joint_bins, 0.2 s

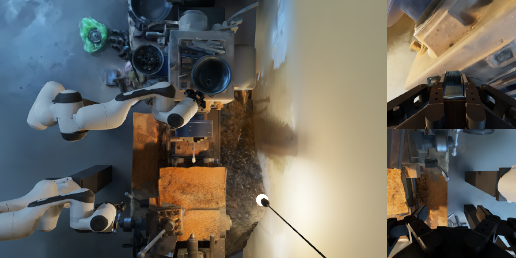R joints 0 -39 -1 -154 0 111 45, 321 -253 309, -5 1 -100, -100 1 5, 85. L joints -28 28 33 -88 14 133 80, 766 309 344, 35 42 -84, -73 68 3, 25. Camera 689 141 1981, 3 0 -100, 100 1 3

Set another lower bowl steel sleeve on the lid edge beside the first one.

128 128 128 128 128 128 128 255 129 130 127 128 128 129 127 1
